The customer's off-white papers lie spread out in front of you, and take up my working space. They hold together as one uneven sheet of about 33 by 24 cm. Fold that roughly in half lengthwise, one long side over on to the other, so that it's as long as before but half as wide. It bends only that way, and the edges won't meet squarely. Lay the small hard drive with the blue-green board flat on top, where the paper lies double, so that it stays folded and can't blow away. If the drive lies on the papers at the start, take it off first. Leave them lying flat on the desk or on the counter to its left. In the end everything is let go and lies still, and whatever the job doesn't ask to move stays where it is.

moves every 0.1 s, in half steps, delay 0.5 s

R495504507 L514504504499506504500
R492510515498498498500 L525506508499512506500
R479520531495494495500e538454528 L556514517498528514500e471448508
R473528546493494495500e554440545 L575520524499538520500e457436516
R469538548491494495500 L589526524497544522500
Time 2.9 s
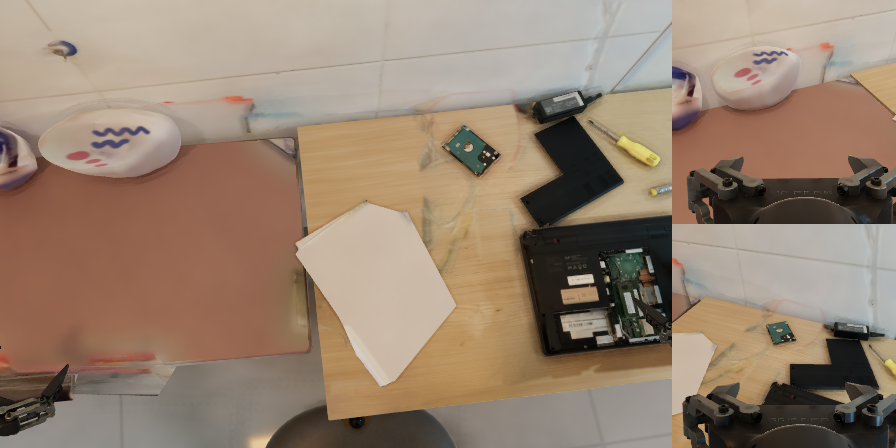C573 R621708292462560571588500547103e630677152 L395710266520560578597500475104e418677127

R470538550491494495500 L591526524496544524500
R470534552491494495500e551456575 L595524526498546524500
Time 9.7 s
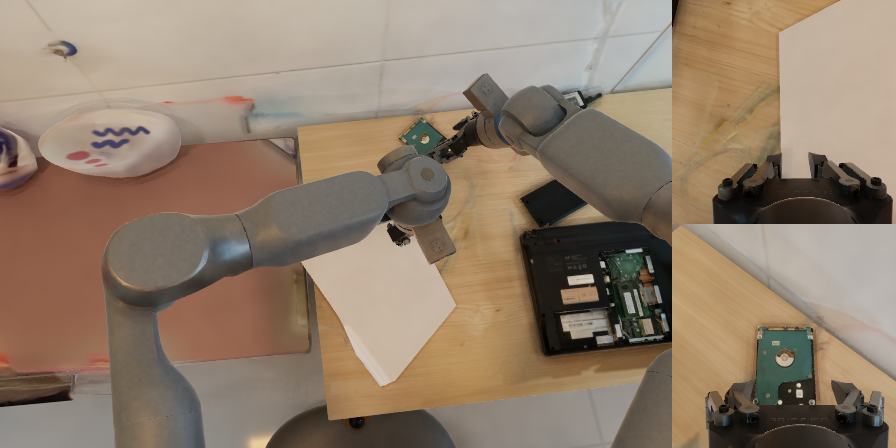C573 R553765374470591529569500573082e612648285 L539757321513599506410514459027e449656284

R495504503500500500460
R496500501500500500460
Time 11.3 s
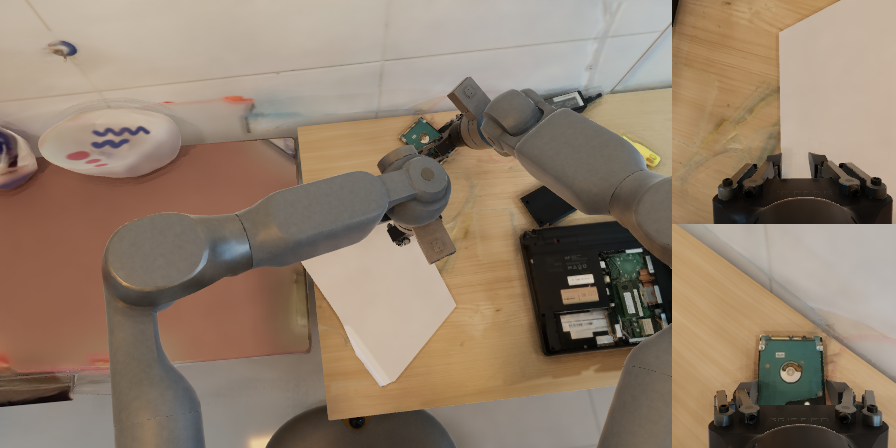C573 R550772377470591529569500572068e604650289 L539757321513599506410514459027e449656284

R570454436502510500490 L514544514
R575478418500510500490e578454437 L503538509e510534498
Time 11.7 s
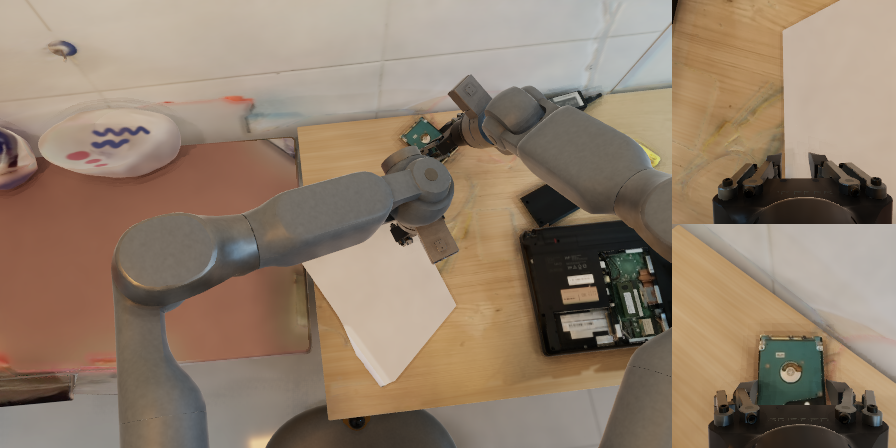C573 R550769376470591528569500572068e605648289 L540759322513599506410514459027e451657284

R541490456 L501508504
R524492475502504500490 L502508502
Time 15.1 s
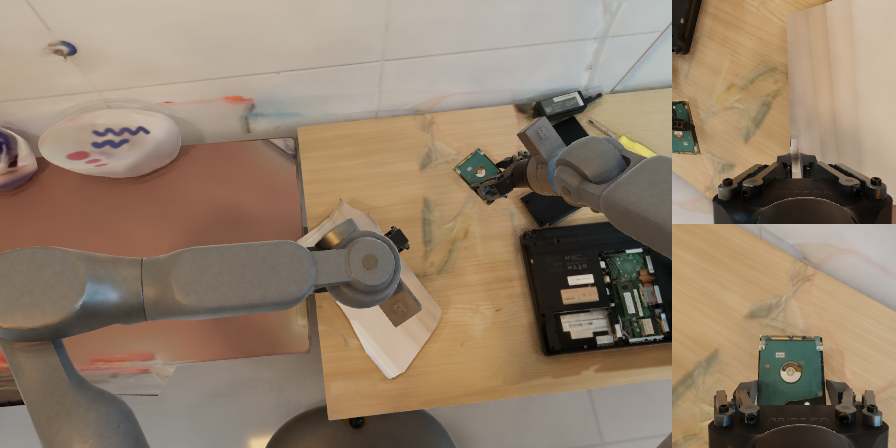C573 R573759352474591532576499565068e627629269 L523738312521591536422537450009e420649273

R427492404 L456542455506500487492e437540422
R430494402 L460550460504500488492
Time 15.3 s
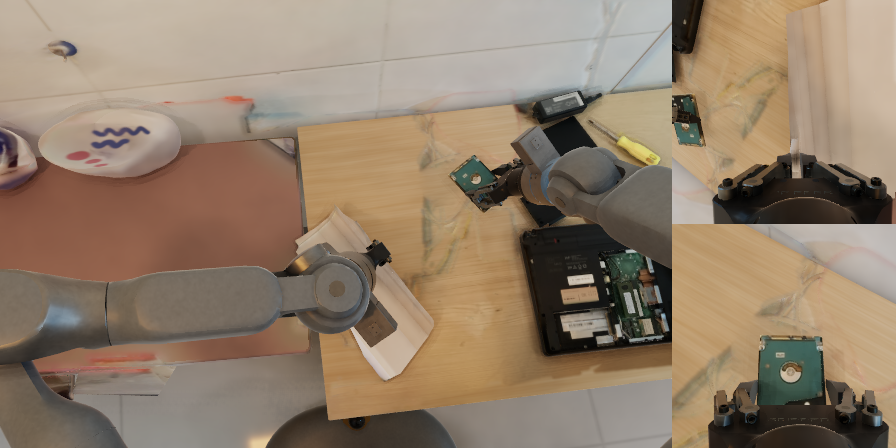C573 R570758347474591533577498564068e628629268 L518738308526588541425545452009e411651267

R430494402 L465552462503500490492
R430494402 L470556471503498494492
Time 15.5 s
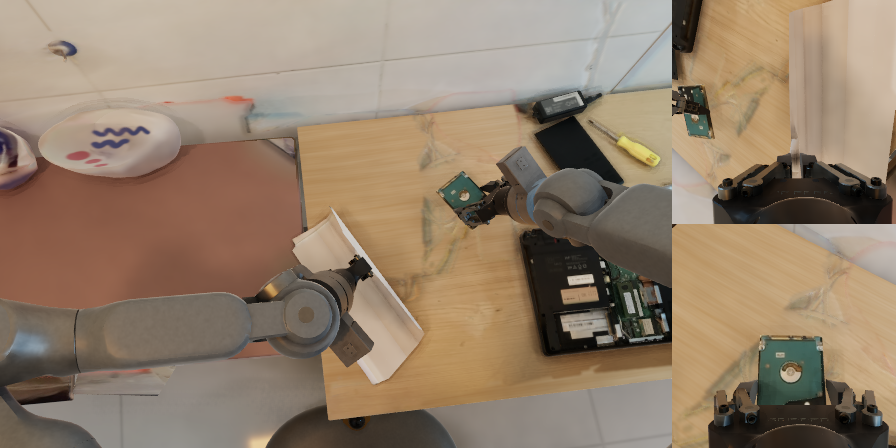C573 R563758338474591533577498564068e629628266 L513739305530584544428551453009e402655259

R432498401 L476556474501500496492
R431502405 L480556483e497504493
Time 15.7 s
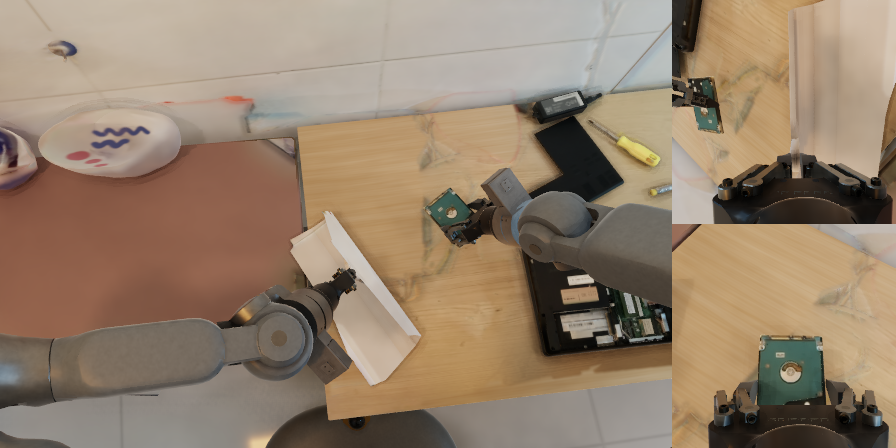C573 R556757329474591533577498564068e630627265 L508743301535581548431557455009e395658251

R431504409e466518539 L479558489e505500509
R433510421e459526546 L484550496
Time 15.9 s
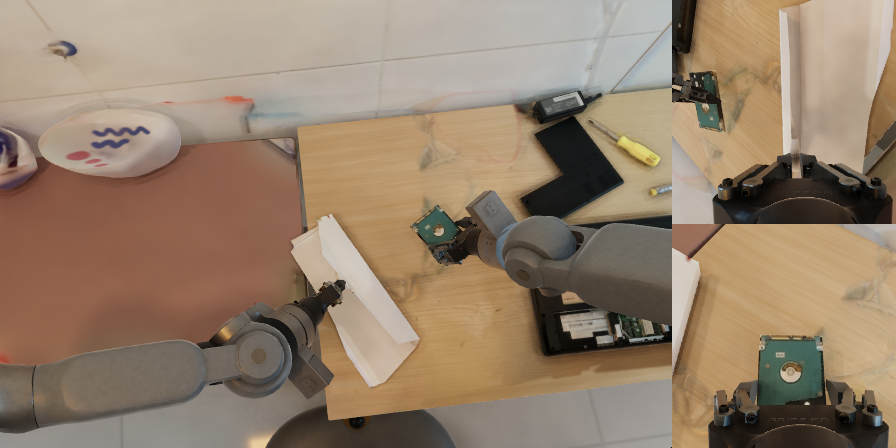C573 R550756320474591533577499564068e630627266 L504747298538578549433560456009e390661244

R436514430 L486546496
R444516443 L490534497
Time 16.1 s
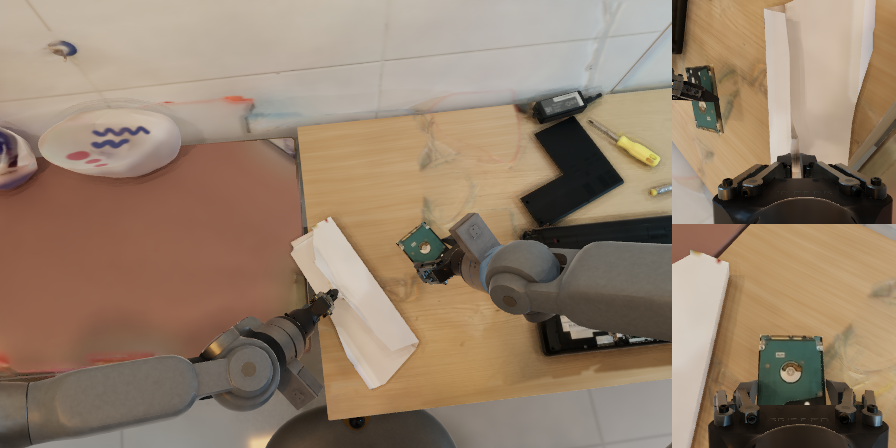C573 R544755314474590534577498564068e628627267 L502752295540577550435562457009e388663240

R449518450 L494522497e508492515
R467516465 L498510502e509486520
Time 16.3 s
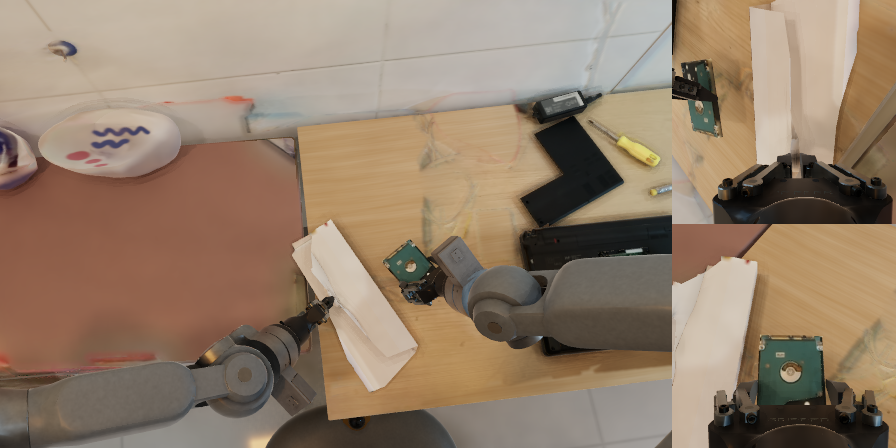C573 R536755303474590534577498564068e624628272 L500759293541576550435563457009e388664239

R480512475 L497502504
R494506489 L497500504
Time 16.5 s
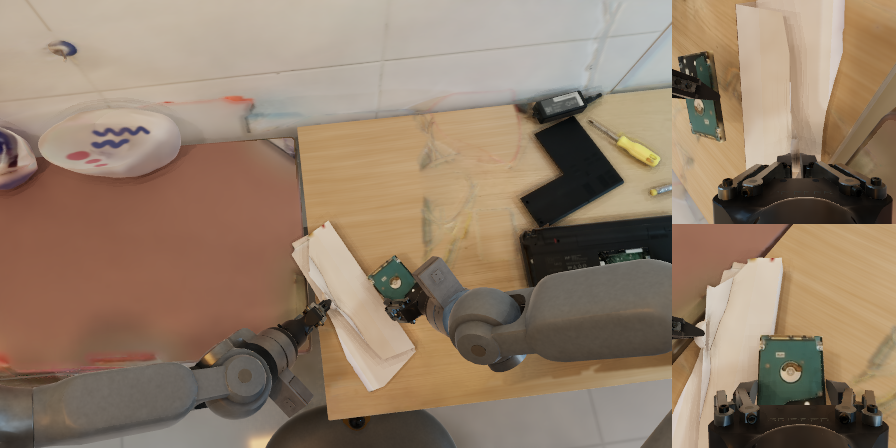C573 R530755298473590533577499564068e621630275 L499762293541576550435563457009e388664239

R501504494
R505504497
